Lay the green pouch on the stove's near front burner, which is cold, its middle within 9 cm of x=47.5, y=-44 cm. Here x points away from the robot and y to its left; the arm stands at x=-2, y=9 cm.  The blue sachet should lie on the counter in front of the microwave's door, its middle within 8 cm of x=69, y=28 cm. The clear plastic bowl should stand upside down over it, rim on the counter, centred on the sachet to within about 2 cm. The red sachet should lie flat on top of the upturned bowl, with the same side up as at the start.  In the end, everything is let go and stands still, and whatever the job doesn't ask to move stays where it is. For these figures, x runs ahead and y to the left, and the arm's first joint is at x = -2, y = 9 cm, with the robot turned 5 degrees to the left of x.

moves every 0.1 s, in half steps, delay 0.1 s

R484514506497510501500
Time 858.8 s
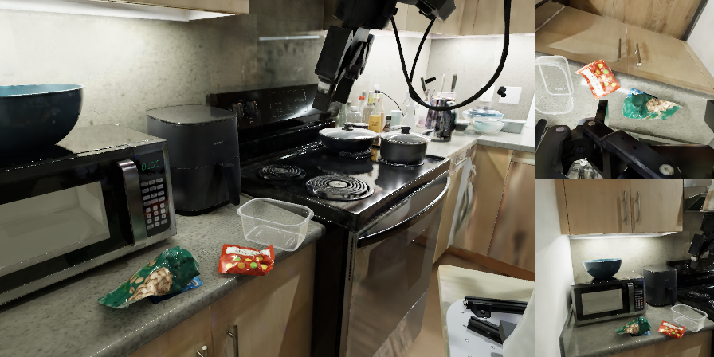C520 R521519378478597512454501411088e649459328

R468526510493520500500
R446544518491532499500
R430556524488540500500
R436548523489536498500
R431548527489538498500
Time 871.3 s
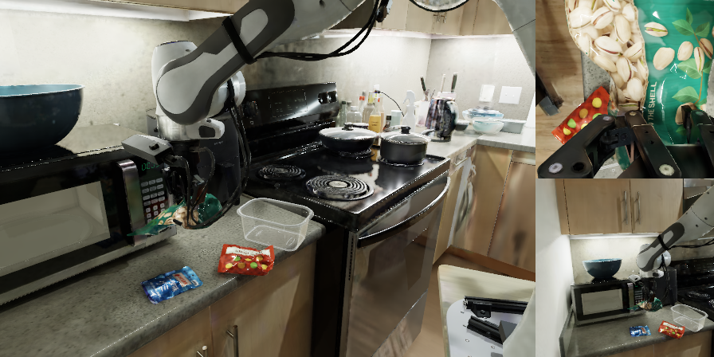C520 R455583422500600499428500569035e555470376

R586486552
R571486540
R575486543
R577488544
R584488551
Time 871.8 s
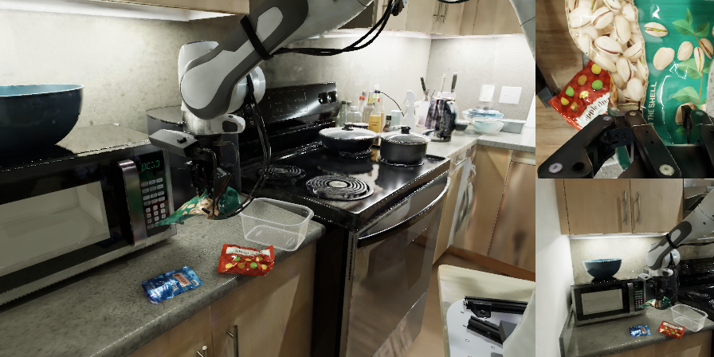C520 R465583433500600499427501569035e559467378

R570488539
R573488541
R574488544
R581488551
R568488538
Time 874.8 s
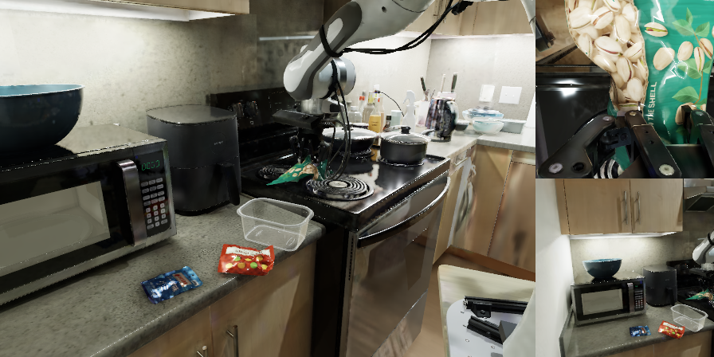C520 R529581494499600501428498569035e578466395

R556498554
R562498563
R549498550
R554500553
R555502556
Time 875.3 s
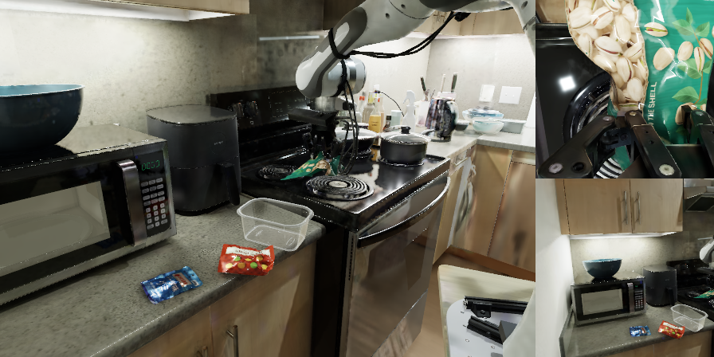C520 R539581504499600501428498569035e580470400

R562502563
R551502551
R552508552
R551512554
R553516555
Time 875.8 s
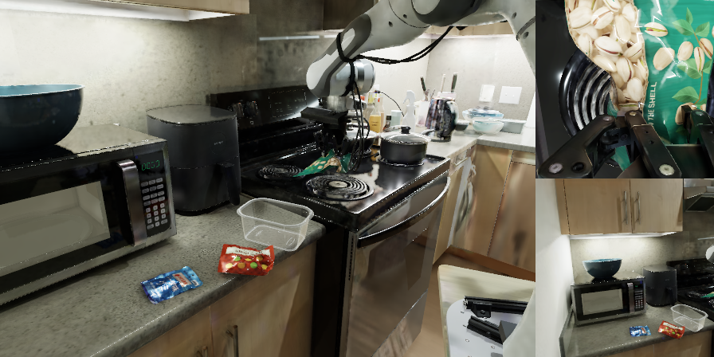C520 R549583514499600501428498569035e582474406

R543512544
R536520537
R525524528
R521526523
R519524519
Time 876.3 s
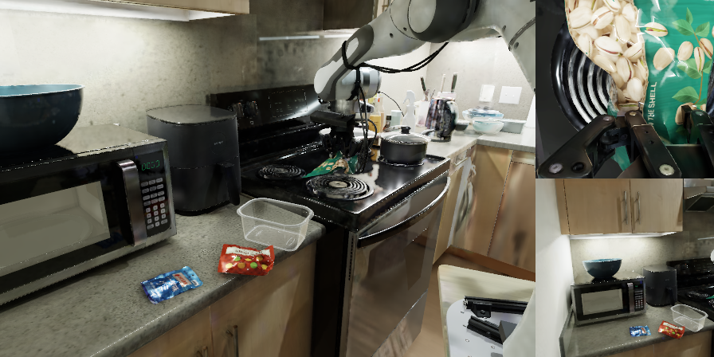C520 R556586522498600501428498569035e584480411

R515516514
R511512509
R506512506
R505512503
R506514502
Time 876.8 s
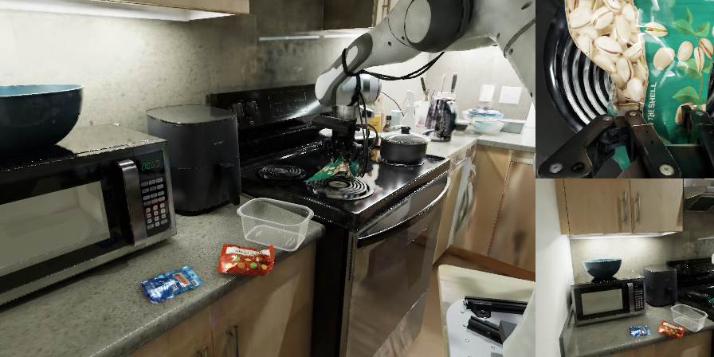C520 R558591524499600500428499569035e584484413

R506510502
R505510503
R505508503
R504504505
R504502505
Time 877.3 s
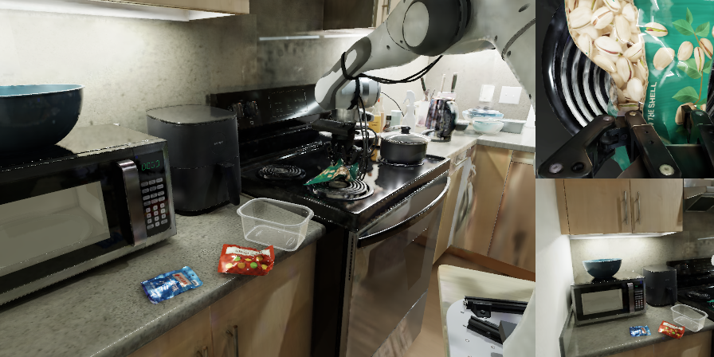C520 R558593523499600499428500569035e584485414

R504500505501500498540
R504498505501500498540
R506498506501500498540
R506498506501500498540
R505498503501500498537
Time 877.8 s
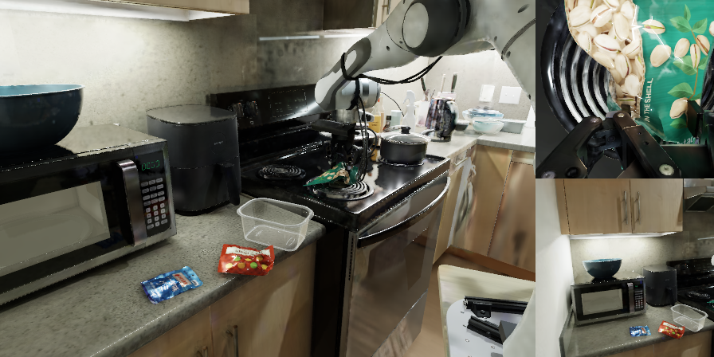C520 R558593524499600499428500569056e584485414

R503502502499500497528
R501502498499500497519
R498504499499500497510
R498502496
hold
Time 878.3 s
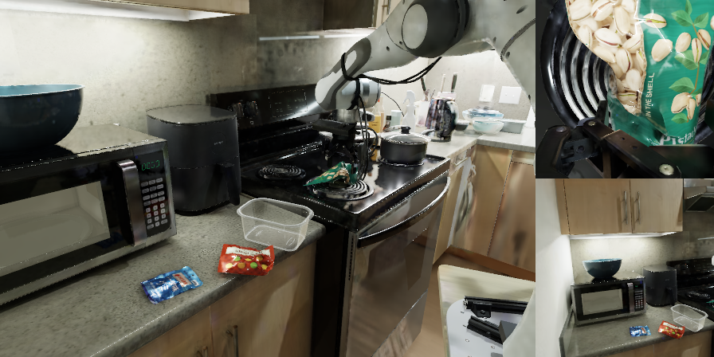C520 R559593524499600500428500569088e584485414

hold
hold
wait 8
R500484500
R500468500
R498438496
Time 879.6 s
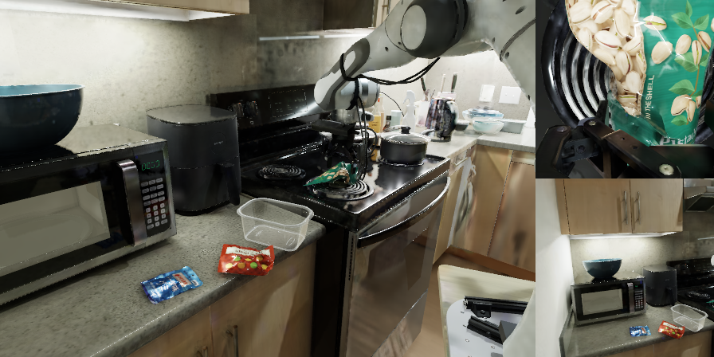C520 R559593524500600499428501569088e583485414

R495414490
R474398462
R452394437
R439420417
R436450403499502497500
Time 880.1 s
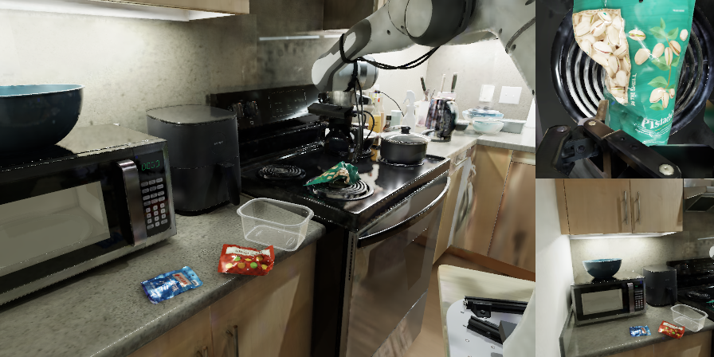C520 R553579522499600500428499569088e583480410

R444476398
R469492419
R474500425
R472504428504502498500
R463506424507502497500
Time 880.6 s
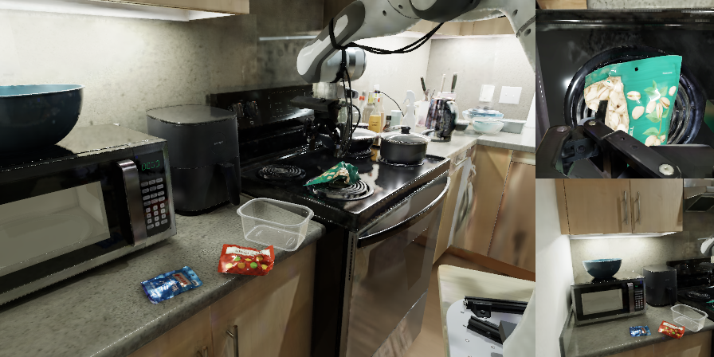C520 R540574509499600497429501570088e579472402

R470504436507502497500
R464502430507502497500
R462502429506502499500
R456504423506502499500
R467502436506500499500
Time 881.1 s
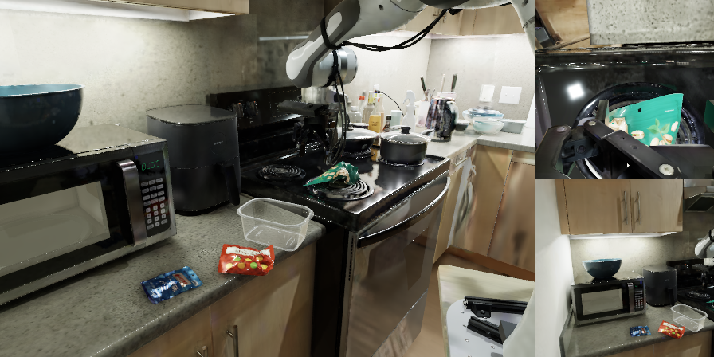C520 R531576498499600497431502572088e577468397

R464502433506500499500
R461504430506500499500
R454504423506500499500
R464502437506500499500
R461502435507500500500
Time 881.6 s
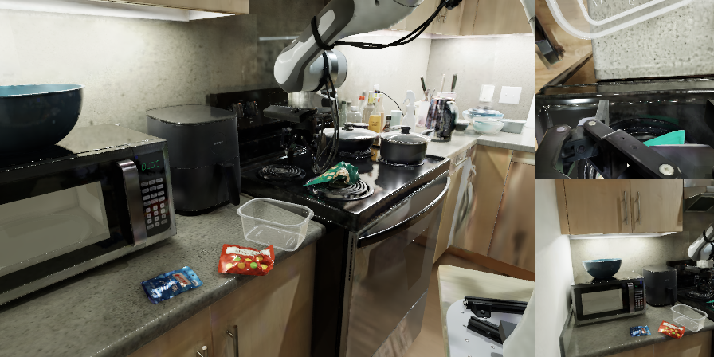C520 R521578486500600496432502573088e575465392

R460502432507500500500
R453504425507500500500
R464502437507500500500
R461502435507500500500
R459502434507500500500
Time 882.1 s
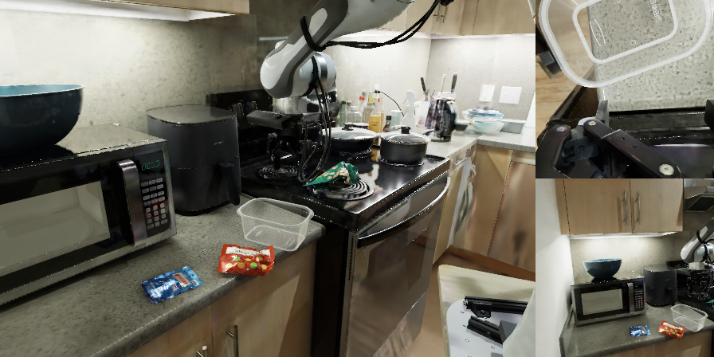C520 R511580475500600497433502574088e572464387

R453504428507500500500
R463502439
R461502438504500500500
R458502436
R452502430506502502500
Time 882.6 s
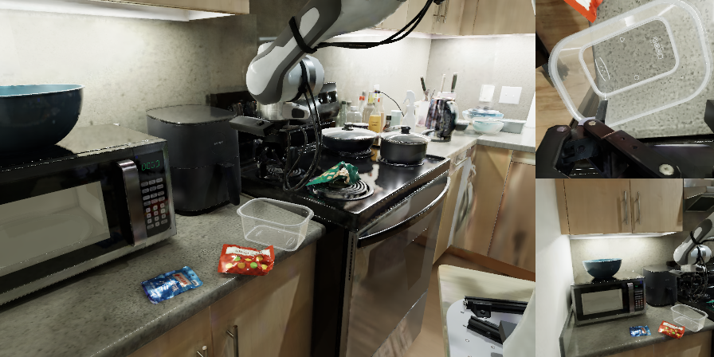C520 R501582465500600497434503575088e570463384

R464500442506500502500
R461502438506500502500
R460502437506500502500
R452504430506500502500
R463502443507500500500
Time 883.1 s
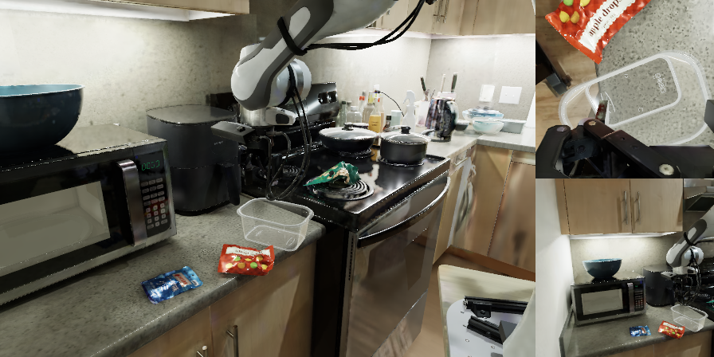C520 R492583454500600497435503576088e567463380

R459504441507500500500
R456506442506500502500
R449510435506500502500
R459510448506500502500
R455516448506500502500
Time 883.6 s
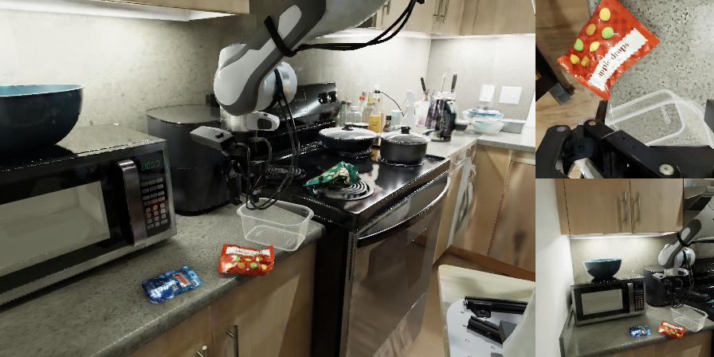C520 R482584442501600497436503577088e564463377

R450522447506500502500
R442526442506500502500
R451522455506500502500
R446524454506500502500
R441526455506500502500
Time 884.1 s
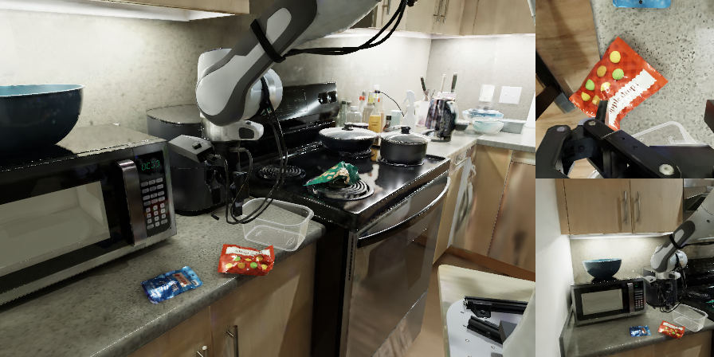C520 R473586430501600497438503578088e561464374

R432530450505500503500
R442526461505500503500
R437532460505500503500
R436536459505500503500
R429540455505500503500
